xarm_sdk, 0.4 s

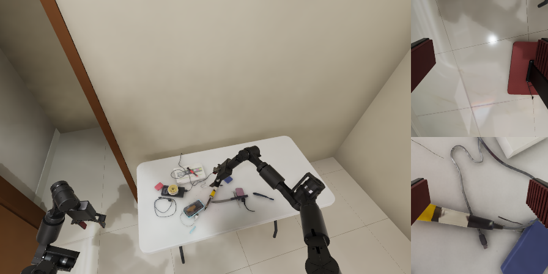R 666 -144 70, 19 39 -90, 96 -27 9, 84. L 369 465 143, -2 0 -100, 2 -100 0, 84. Camera -57 -56 1200, 70 -4 -72, -4 -100 1
right.set_servo_cartesian([665.7, -144.2, 69.7, 174.3, -25.3, 76.8])
right.set_gripper_position(834)
left.set_servo_cartesian([369.3, 465.2, 143.0, 179.9, 0.9, 1.0])
left.set_gripper_position(834)

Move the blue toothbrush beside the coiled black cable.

right.set_servo_cartesian([577.8, -250.6, 59.2, 179.1, -16.1, 97.4])
right.set_gripper_position(843)
left.set_servo_cartesian([369.3, 465.4, 143.0, 179.9, 0.9, 1.0])
left.set_gripper_position(848)
